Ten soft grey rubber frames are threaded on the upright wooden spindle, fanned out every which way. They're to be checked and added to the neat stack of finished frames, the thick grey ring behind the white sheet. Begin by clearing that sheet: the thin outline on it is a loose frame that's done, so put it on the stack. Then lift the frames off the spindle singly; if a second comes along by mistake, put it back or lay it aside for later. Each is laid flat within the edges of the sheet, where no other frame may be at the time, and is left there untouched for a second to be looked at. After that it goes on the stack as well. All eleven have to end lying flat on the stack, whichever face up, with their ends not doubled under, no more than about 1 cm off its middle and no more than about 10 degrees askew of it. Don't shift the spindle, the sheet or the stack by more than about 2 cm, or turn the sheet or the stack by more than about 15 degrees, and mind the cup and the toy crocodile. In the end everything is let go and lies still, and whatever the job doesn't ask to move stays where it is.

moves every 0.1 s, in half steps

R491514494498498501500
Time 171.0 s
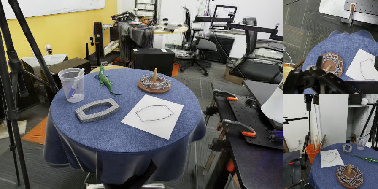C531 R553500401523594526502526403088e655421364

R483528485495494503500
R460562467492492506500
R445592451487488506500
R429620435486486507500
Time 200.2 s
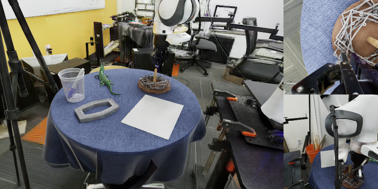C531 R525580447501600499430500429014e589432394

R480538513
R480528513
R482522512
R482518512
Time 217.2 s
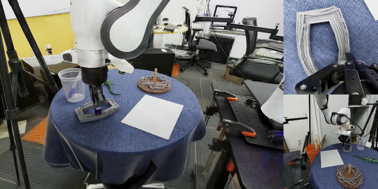C531 R469588367500600500546499411002e564452374

hold
hold
hold
hold
hold
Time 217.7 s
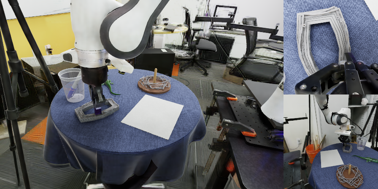C531 R469589367500600499545499411002e564452374

R502498499500498500514
R503498501500498500512
R502498499500498500510
hold
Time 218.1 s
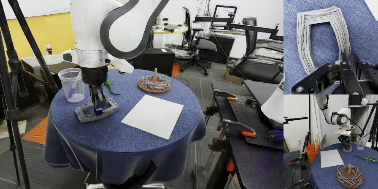C531 R469589367500600499546499411014e564452374

R502482499
R502466499
R519432514
R539402529
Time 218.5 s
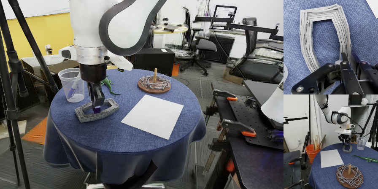C531 R467586367499600499546500411014e564451374

R583390565498498501500
R625390594499498503500
R659404617498498504500
R675418623498500508500
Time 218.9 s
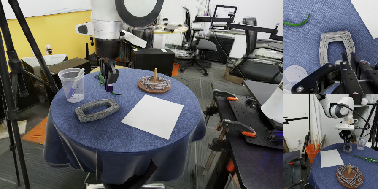C531 R479571382498600499547500412014e577437378

R680434619498498511500
R682448615499498513500
R680464612499498513500
R679474613500498514500
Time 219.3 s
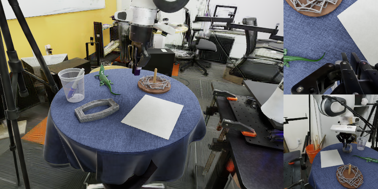C531 R501565402493600497547501412014e595426382

R668484608500498514500
R658490605501498516500
R628492582502498513500
R601492560503496512500
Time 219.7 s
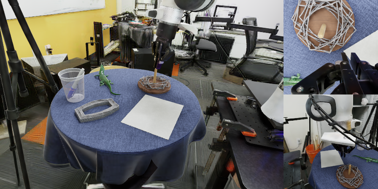C531 R522565419487599495547502412014e606421383

R570490535504496509500
R550490520504498509500
R532492507503498508500
R524492503503500505500
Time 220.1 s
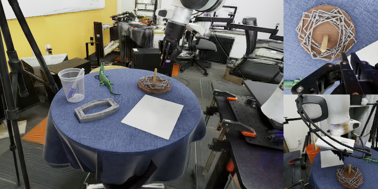C531 R527564423483598495548504413014e610420382

R518494502
R516494502
R516494502
R516494502
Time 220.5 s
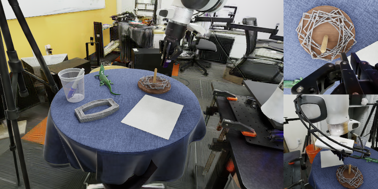C531 R528564423483598496548505413014e610420382

R514494500
R510494500
R504496499
hold
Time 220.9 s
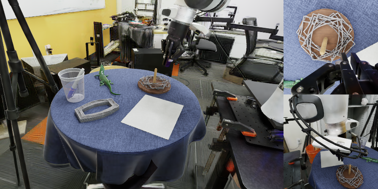C531 R530563423482598497548506412014e612420381

hold
hold
hold
hold
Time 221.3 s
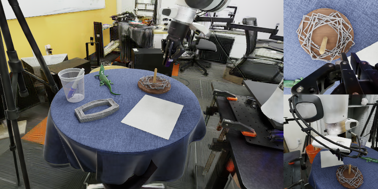C531 R530563423482598497548506413014e612420381

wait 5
R503520505503500501500
R509536506505500504500
R509566506508500504500
R508588504511500505500
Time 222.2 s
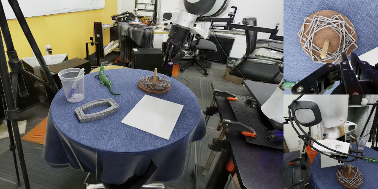C531 R530568424480598500548510413014e609421383

R502590503507500503500
R495584503
R489568505
R484552508
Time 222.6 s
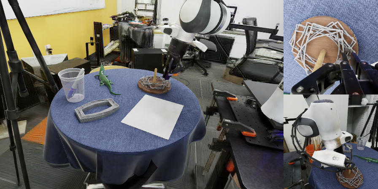C531 R531579423479598503548512413014e599425389

R480538509
R481528508
R485518506
R486510505
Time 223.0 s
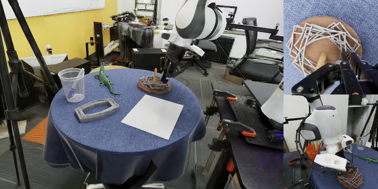C531 R530584424479598502548512413014e596428392

R489504505
R491502504
R492502503
R492502503
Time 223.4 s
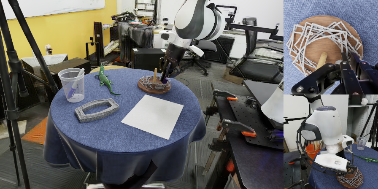C531 R529584424479598502548512413014e595428393

R495502503
R497502502
hold
hold
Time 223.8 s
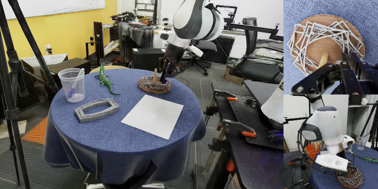C531 R529584424479598502548512413014e595429393

hold
hold
hold
R500498500501500502486
R501498502501500502486
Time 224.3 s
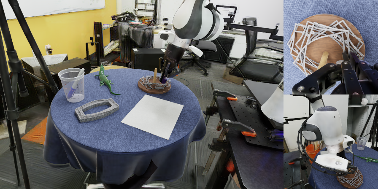C531 R529584424479598502548512413011e595429393

R503500501500500500490
R503500501
R502488499
R502476499
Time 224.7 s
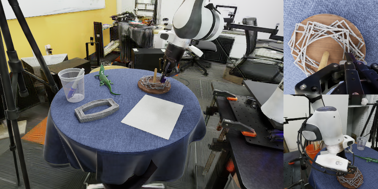C531 R529584425478598503547513413002e595428393

R501446497499500496498
R499418496500500493498
R499388491497500481498
R502370484493502471498
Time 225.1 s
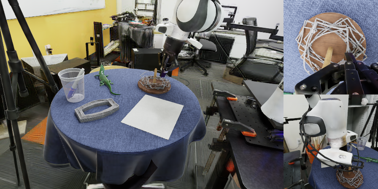C531 R527576426484599502550510414002e599425387

R508386487492504467498
R512410492494506466498
R515448497496506473498
R514476500499506481498
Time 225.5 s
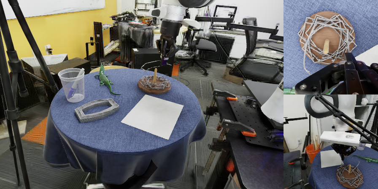C531 R527563424496600498550501413002e608421382

R514494500501506487498
R516498502503504491498
R513498501503504491498
R511498502502502492498
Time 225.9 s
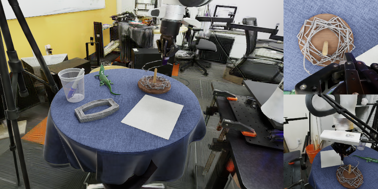C531 R528563424499600499549499413002e608421382

R508496502501502494498
R504496502
R501496502
hold
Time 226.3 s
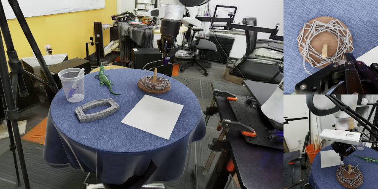C531 R529562424501600499548499412002e608421382

hold
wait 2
R500498478500496500498
R501498458500490500498
R500498408500484500498
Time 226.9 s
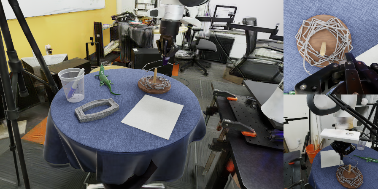C531 R528563422501600499551499414002e608421381

R503498365500478500498
R507510329501474502498
R510522312499472503498
R511558324501472504498
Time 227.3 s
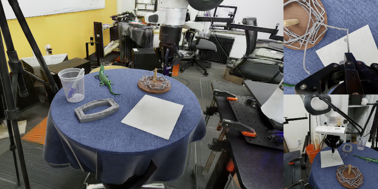C531 R527565397503600499562497421002e609420376

R510590341500474507498
R509618371500476507498
R507636393501480504498
R503626433499486503498
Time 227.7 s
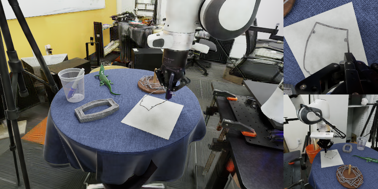C531 R529579376502600500571499430002e600423373

R497610461499492503498
R493580483
R487556495
R484532498
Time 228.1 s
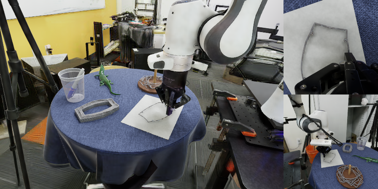C531 R531590373503600500573498432002e589428373

R483518500
R484512498
R483510497
R491510497
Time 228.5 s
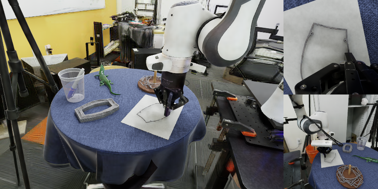C531 R529591373501600500573499432001e587429373

R496508498
R496504498498500501521
R497502499498500501521
R499502498500500500519
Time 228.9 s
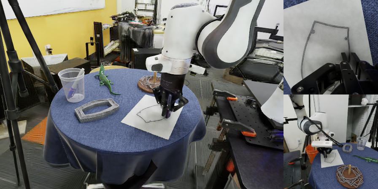C531 R528593373500600500573500432018e586430373

R503498501499500498509
R504478499
R504458499
R507448500
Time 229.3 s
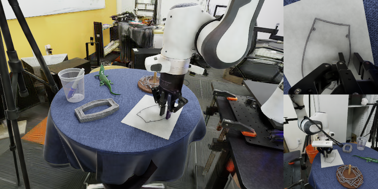C531 R527592372500600499573500432023e586430373

R513442501
R516452502
R521464503
R524476503
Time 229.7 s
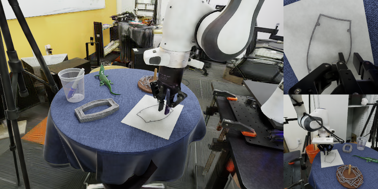C531 R525587372499600500574501432023e590428373

R527484504
R526486502
R526486502
R520484501
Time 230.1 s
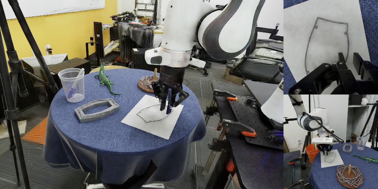C531 R527587372501600500573499432023e591427373

R513486501
R507490500
R503496498
R500502500
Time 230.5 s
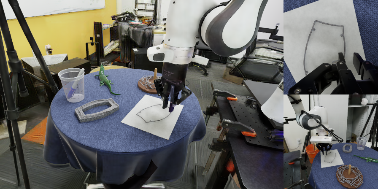C531 R529584372501600499573499431023e594426373

R498504501
R498506501
R497504499
R497504499
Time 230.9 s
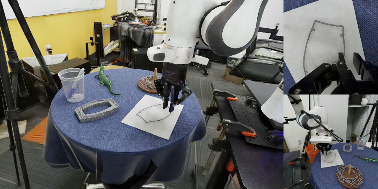C531 R529584372501600499573499432023e594425373

R497504499
R497504499
R497504499
R497504499
R497518502
R497532502
R495542503
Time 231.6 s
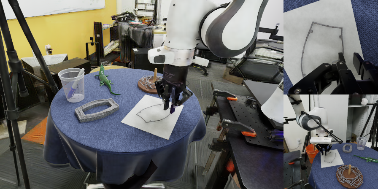C531 R530586372502600499573498432023e592426373

R489546505
R487542506
R486536507
R484524508
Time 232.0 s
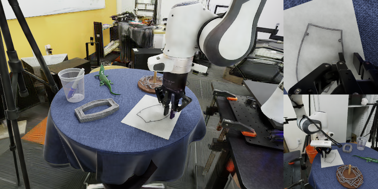C531 R531592372503600498573497432023e587429374

R483514507
R485506506
R486502507
R487502506
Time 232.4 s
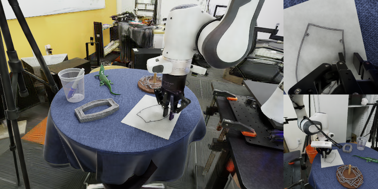C531 R530593372503600498573497432023e586430374

R487502506
R492502506
R495502503
hold
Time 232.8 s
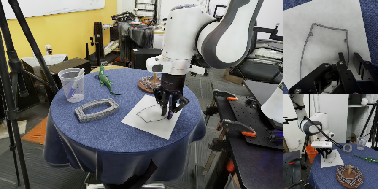C531 R529593373501600499573498432023e585430374

hold
hold
hold
hold
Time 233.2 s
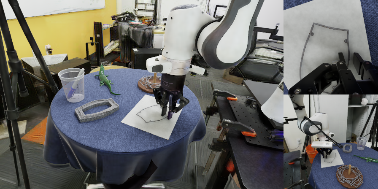C531 R529593373501600499574499432023e585431374

hold
hold
hold
hold
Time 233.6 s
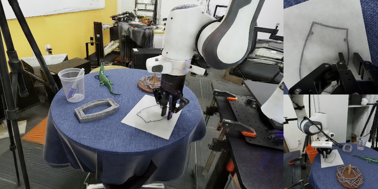C531 R529593373501600499573499432023e585431374

hold
hold
R501500502500500500477
R501500502500500500477
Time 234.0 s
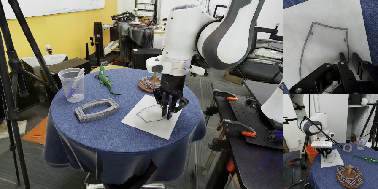C531 R529593373501600499573499432015e585431374

R501500502500500500481
R500500500500500500491
R500486500
R500470500
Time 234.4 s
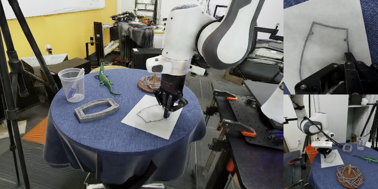C531 R529593373501600499573499432002e586430374

R494434502
R490400500
R446394498
R401400497499498498498
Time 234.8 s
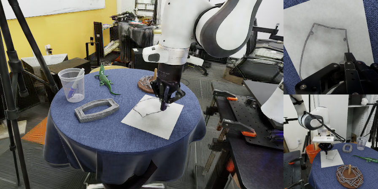C531 R523583373499600500574501432002e591427373

R360432496
R334464494498498497498
R321492493497496495498
R313512492497496492498
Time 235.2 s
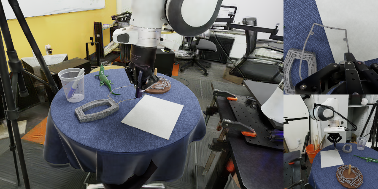C531 R503574373497600501574503433002e589428373

R333526490497496492498
R355532490497494492498
R401534490497494492498
R437532489497496492498
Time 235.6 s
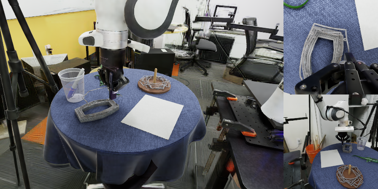C531 R480578374498600501574502433002e575439374

R468530488498496494498
R485524488497496495498
R494520487497496495498
R497518488498496497498
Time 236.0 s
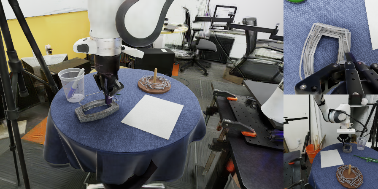C531 R477582374500600500574501433002e570444375

R497518488
R497518488
R497518488
R494518487
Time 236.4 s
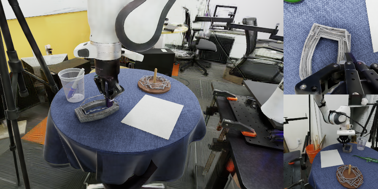C531 R477585374501600500574500433002e569445375

R494516487
R492516488
R492510488
R492504488
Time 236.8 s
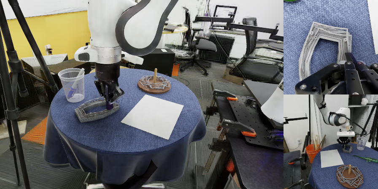C531 R478588373501600500575500433002e568446375

R492500488
R493498490
R493498490
R497500492
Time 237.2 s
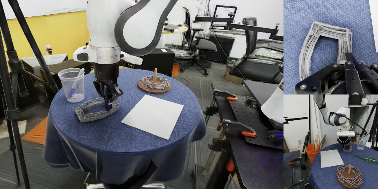C531 R477588373500600500575500434002e568447375

R499500496
hold
hold
hold
